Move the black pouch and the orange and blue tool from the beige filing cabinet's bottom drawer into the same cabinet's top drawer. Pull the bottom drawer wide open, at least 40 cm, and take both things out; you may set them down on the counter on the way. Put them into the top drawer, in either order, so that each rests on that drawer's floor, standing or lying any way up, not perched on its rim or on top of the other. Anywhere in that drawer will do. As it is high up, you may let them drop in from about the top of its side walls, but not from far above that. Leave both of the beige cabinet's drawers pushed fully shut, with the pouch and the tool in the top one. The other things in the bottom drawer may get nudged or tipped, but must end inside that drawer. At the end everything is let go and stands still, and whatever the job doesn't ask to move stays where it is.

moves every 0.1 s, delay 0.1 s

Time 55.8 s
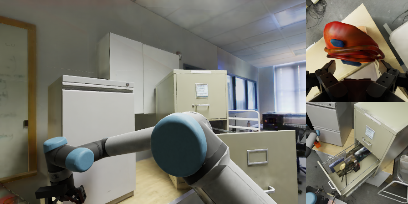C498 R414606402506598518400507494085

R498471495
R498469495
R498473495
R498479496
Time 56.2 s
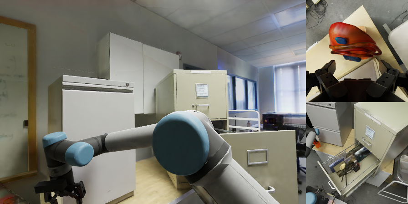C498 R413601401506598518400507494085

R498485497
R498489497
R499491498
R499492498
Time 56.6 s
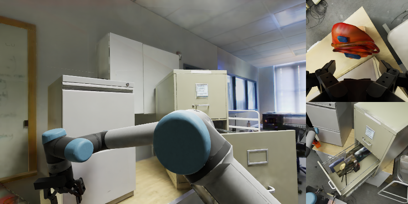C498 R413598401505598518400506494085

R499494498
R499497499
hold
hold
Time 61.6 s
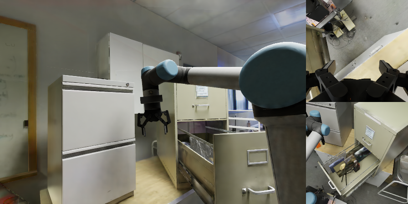C498 R508535420506599485401508507085

R596498585496532504500
R613498586495536505500
R594499568496529504500
R614498570496533505500
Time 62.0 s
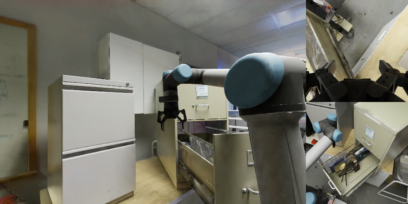C498 R531534440498598480406505534085

R630497566496536505500
R606498551497529504500
R621497548497532505500
R628497540498533505500
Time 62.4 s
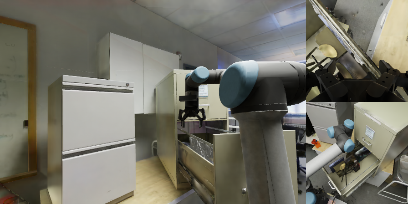C498 R558533455489597479418503557085

R603498530498527504500
R608498524499527505500
R603498517499526505500
R596498512499524504500
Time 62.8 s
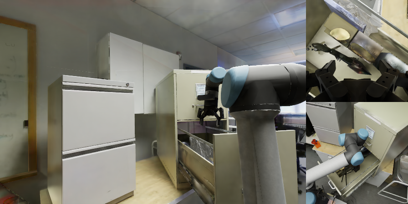C498 R585532462480596481434501575085

R578499508499519503500
R554499505500513502500
R533500503500508501500
R517500502500504501500
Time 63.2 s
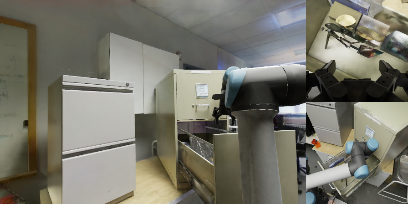C498 R602532463475596484446500584085

R509501502
R504501502
R502501502
R501501502
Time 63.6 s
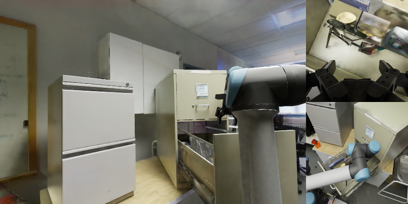C498 R604532463475596485447499585085

hold
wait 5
R499507502500501500500
R496528509500503500500
R492556515501506499500
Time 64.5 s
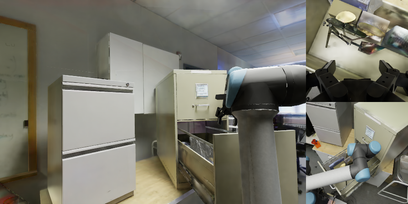C498 R605533464475596485447499585085

R486584518501509499500
R481603517501511499500
R478605512501511499500
R479588506501510500500
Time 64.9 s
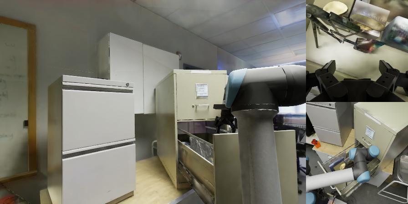C498 R602553469474596487454499589085

R484561501501507500500
R489537499501504500500
R493519498
R496508498
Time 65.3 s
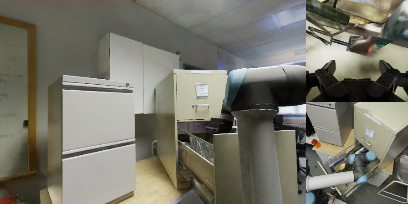C498 R598568469474596489459499591085

R497503498
R498500499
R498499499
hold
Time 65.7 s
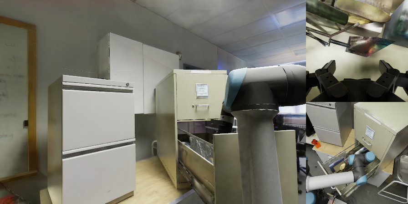C498 R598569469474596490459499591085

hold
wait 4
R497512499500502500500
R490536496499506501500
R481560492499510502500
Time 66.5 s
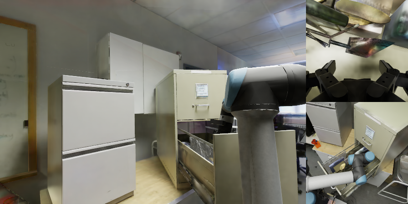C498 R597570469474596490460498592085

R479566489499511502500
R482553491499509502500
R488536493499506501500
R493520495499504501500
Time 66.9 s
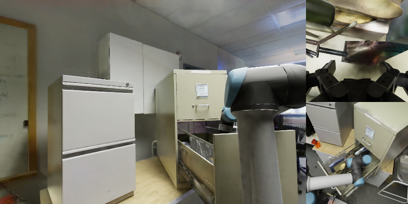C498 R593584467471595491468499595085

R496510498
R498505499
R499503499
R500502500
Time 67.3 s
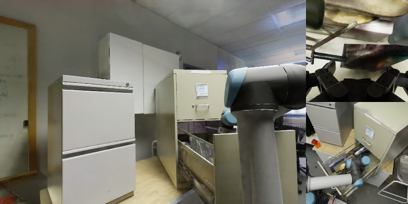C498 R592586466471595492469499595085

hold
hold
hold
R501500500500500500460
R500500500500500500460
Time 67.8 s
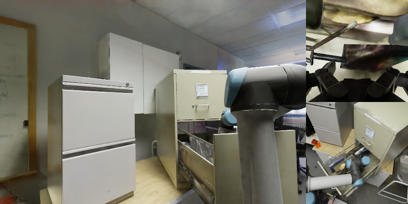C498 R592586466470595491470499595085

R500500500500500500460
hold
R500500500500500500460
R500500500500500500460
